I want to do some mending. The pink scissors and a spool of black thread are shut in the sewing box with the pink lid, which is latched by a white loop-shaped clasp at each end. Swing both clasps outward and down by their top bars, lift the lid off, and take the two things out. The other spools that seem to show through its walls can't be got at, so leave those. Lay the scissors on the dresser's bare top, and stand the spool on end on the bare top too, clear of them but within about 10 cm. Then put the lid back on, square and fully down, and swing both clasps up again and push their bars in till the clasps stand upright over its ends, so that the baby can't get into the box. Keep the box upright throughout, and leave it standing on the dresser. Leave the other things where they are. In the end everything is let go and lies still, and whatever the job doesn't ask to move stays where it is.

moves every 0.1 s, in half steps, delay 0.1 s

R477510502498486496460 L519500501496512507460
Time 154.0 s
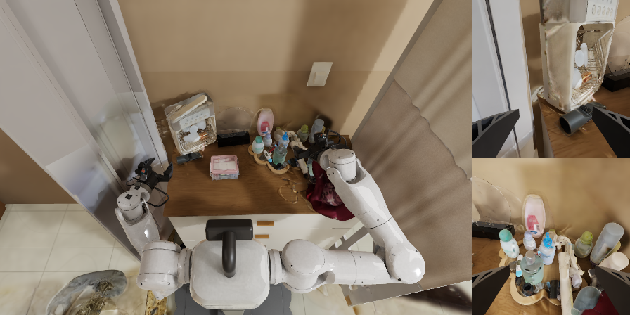C557 R576718412479558579596497528089e623704296 L423747413525526594597502474090e435775293

R453520502493472493460 L536498500488524514460
R443526506491468492460 L541496503486530517460
R442524507493468493460 L541494503488530518460
R443524506493470493460 L541496503488528518460
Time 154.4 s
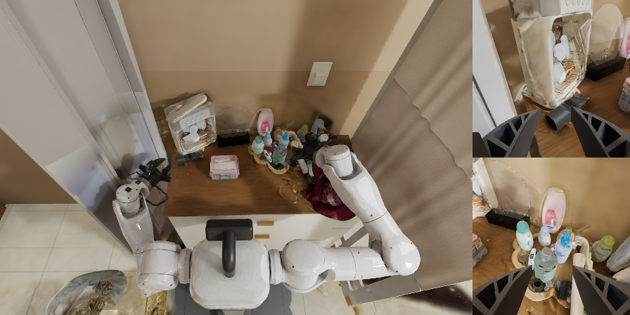C557 R567722412468563571589493546035e623706302 L430748413537535586590507458036e424772296

R446526505491470492473 L541496503488528518473
R445526504491468492492 L541496503487530516491
R446526505491468492500 L539494502487530516500
R443526506491468492500 L538494504488528518500
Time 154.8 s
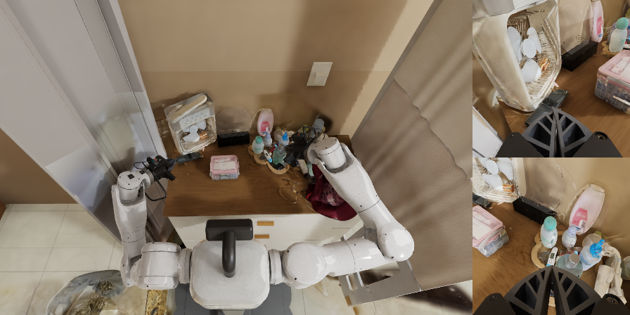C557 R555727413457569558575491566000e621705311 L439747413550548572578511439000e410764303

R443524506494468491500 L538494504488528518500
R443524506494468491500 L539494502489530517500
R445524504491470492500 L538492504489528517500e446426548
R443524506491470492500e472472553 L538492504488528518500e450418550
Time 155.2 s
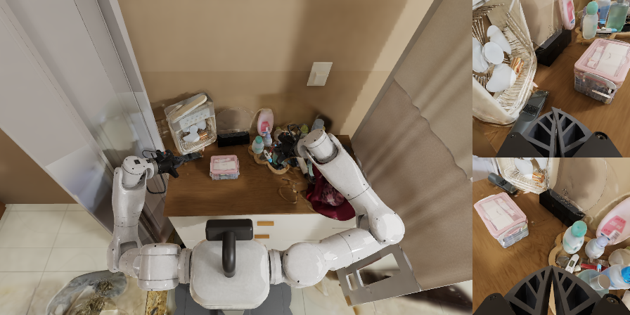C557 R544732413449575543556491582000e617703322 L448747413558560555561513422000e400753313

R445524507493468493500e470466552 L533494505487528520500
R448526506492468490500 L536490504489528517500
R448528506492470490500 L537488506491528518500
R443526506494468491500 L537488506489528517500e497424563
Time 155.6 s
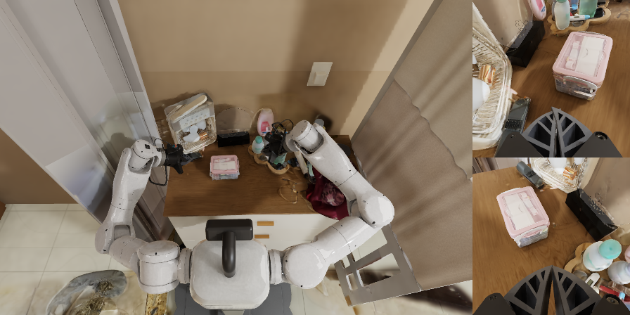C557 R532737414445580527535493593000e610698333 L457748412559572536542510410000e395739324

R446526505492468490500 L539486507490528515500e504424563
R469516503494482494500 L516488508495516511500
R473512504496486495500 L520488506496514509500
R469514503496482495500 L525496502493518510500
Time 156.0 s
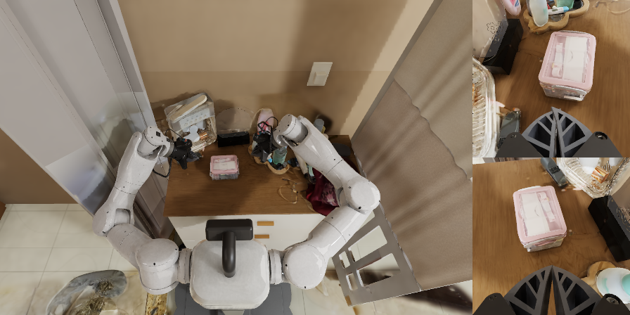C557 R523741414446583513517496598000e602695343 L463746413557580521526507404000e395728335

R464516503496480495500 L529494503493518510500
R481510504498490496500 L515492503497510505500
R486510503498492496500 L512492503498508503500
R484510502498490496500 L512498501497508505500e506464516
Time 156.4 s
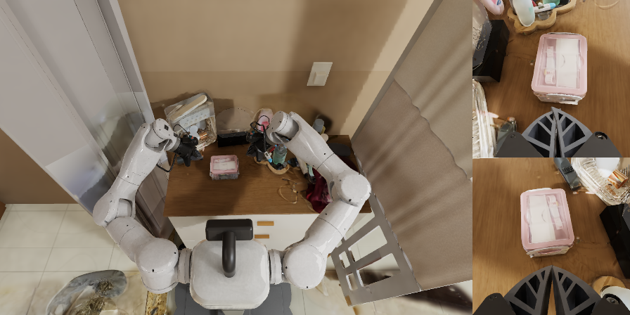C557 R518743415447585505506497600000e596694348 L467746413554583512516504401000e397720341

R483510501498490496500 L514496500496510507500e508462517
R487508501497492498500e481486511 L508494503498508506500
R489506502498494499500e482486509 L511496502498506503500
R491506503499494497500 L510498499498506503500
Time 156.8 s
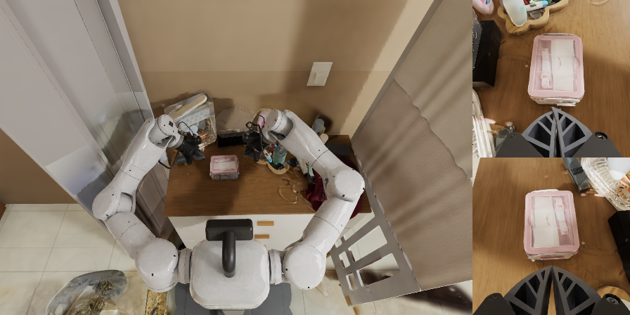C557 R515744415448586500499499600000e592692351 L469746413552585507510502401000e399714344

R487506501499492497500 L510498499498506503500
R489506502499494497500 L509498501498506503500
R494506501 L507498500e503476507
L503498499e501484503
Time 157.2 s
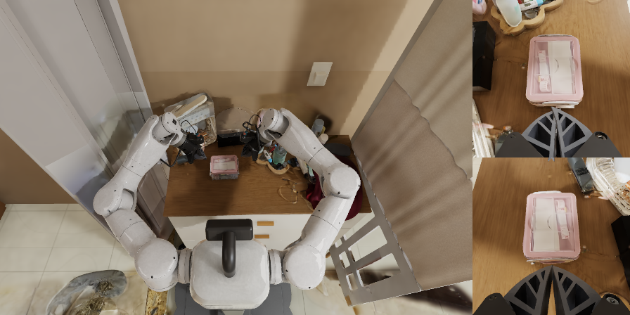C557 R513745415450586498495499600000e589691352 L471746413550586503506500400000e400711345

L496498502
hold
hold
hold
